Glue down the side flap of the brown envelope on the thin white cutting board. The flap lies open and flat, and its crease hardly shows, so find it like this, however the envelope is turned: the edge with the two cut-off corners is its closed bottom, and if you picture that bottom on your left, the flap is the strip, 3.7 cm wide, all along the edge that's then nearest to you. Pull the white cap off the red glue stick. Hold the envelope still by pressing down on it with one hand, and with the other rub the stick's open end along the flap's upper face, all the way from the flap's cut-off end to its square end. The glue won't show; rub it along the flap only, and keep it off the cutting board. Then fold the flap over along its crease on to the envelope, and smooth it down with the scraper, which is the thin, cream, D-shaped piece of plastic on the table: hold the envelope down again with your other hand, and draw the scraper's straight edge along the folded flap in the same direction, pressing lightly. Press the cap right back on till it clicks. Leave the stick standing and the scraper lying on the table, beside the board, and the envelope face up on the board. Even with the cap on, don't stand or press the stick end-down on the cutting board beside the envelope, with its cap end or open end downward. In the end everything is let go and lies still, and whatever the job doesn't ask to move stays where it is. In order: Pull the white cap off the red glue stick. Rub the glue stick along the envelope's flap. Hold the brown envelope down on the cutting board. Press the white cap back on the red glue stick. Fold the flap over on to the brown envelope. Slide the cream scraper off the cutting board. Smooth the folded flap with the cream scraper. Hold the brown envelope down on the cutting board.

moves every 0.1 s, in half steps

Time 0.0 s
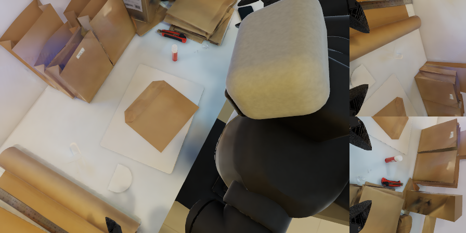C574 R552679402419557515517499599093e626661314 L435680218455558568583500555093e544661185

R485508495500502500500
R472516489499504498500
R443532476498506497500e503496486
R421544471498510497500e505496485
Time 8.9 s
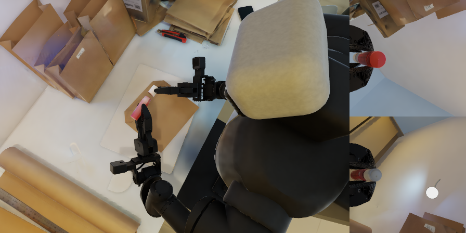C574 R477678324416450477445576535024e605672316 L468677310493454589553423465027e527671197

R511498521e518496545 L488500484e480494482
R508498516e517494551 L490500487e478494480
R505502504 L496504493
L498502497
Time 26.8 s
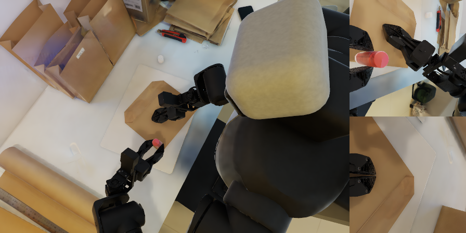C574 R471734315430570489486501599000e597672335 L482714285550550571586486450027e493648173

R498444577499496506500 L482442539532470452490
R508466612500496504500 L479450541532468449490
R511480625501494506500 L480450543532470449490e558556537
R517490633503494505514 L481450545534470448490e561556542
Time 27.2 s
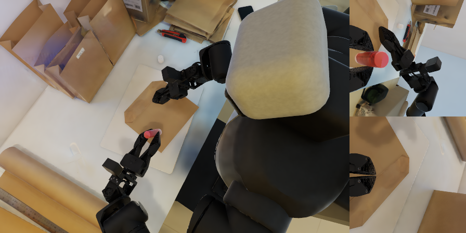C574 R473727335428567485480501598001e601667348 L478702294544512589585464463027e502658178

R518492632502496503510 L481448545534468448490
R515490632500496504526 L482448544534468448490
R515492632501494506520 L482448544534470448490
R518494632500494504532 L484450543533470447490
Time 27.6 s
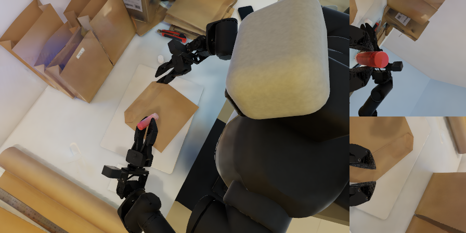C574 R476725360426564480475501597027e605660359 L474689304520475595575442469027e515666187

R520494631500496504523e498478532 L482448544533470447490
R516492629500496504524e492484526 L486452542532472449490
R516494622502496503515 L487454541532474452490e573520558
R509494595502498503509 L494466532523482465490
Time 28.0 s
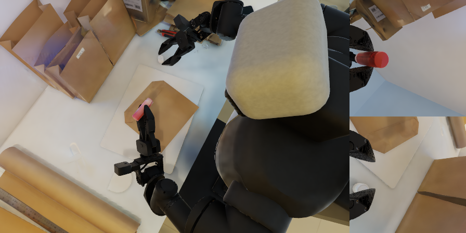C574 R480723383425562476470501596054e603656365 L470679312489453587558426467027e528671197

R507496564 L500476523514488477490
R503500528 L499488510508494490490
R500498512 L505496504e495500496
Le489498490
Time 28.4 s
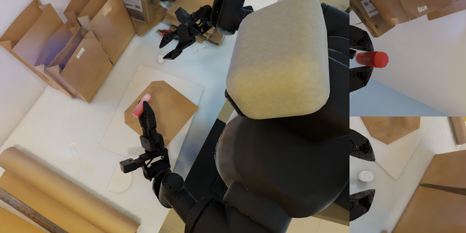C574 R480723389425561477471500596055e602655367 L469677313481449584554423465027e532671200

L505502504
L502500503
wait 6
R498506501
R498514501
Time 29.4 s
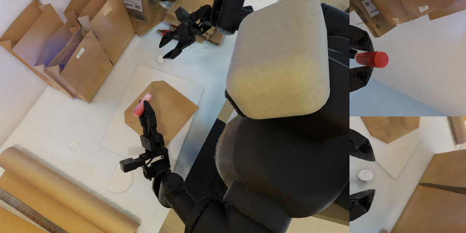C574 R480723390424561477471500596055e601656367 L470677314482449584554423465027e531671200

R496530498
R497540495
R496546493
R495548496
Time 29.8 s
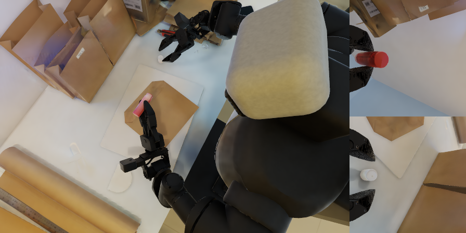C574 R479731389424561477471500596055e598658365 L470677314482449584554423465027e531671200

R495538496
R496528498
R497516499500498500460
R501508497500498500460
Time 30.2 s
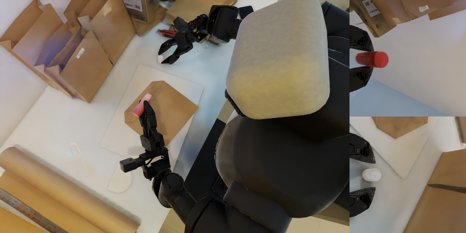C574 R478735389424561476470500596037e595659364 L470677314482449584554423465027e531671200

R502504499502500499460
R501502497502500499472
R501502497500500500477
R502502499500500500477
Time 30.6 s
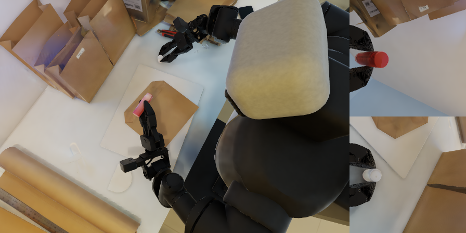C574 R478735389424561477470500596024e596659364 L470677314482449584554423465027e531671200

R502478496499500498477
R501454494
R498424482487500510490
R501410464474502516490
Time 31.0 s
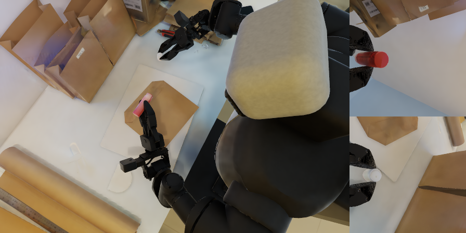C574 R478725386422557472471506595024e600658364 L470677314482449584554423465027e531671200

R509418445459504521490e536514466
R508422429449506527490e530526446
R511432423442508531490
R512432420442506531490
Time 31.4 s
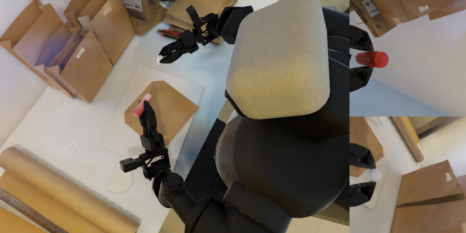C574 R480708371413526459469536588024e606662355 L470677314482449584554423465027e531671200

R511438423441506530490
R510434421441506530490
R510434421441508530490
R512434420439506531490
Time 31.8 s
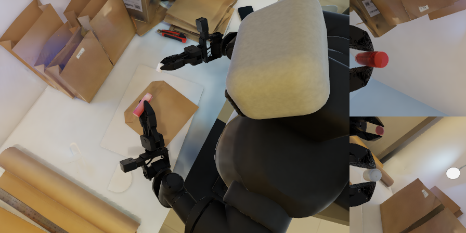C574 R481696356409493459463560571024e608667342 L470677314482449584554423465027e531671200

R511436418440506532490e499522404
R509436419442506531490e499516404
R503444418448506525490
R497452422455504523490
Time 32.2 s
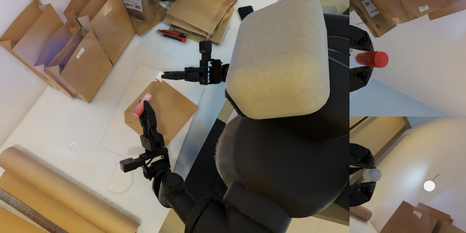C574 R483681338414456475449575542024e608671322 L470677314482449584554423465027e531671200

R487466430472502515490
R478482438485502507490e497500483
R481492458495500503490e502500511
R485500465
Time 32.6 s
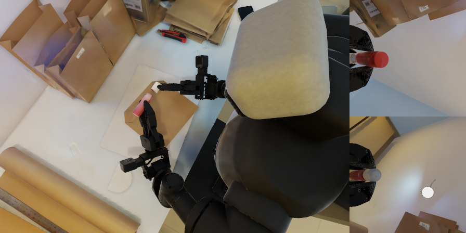C574 R480678328416449480445576534024e607671317 L470677314482449584554423465027e531671200

R490500487
R495498496
Re504500510
hold
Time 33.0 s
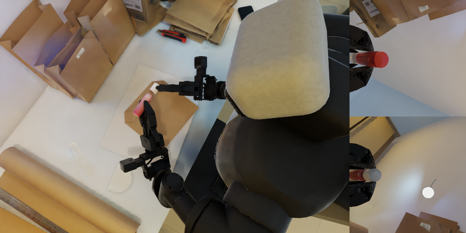C574 R479678326416449480445576534024e606671317 L470677314482449584554423465027e531671200

hold
hold
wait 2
R498500497
R497500495
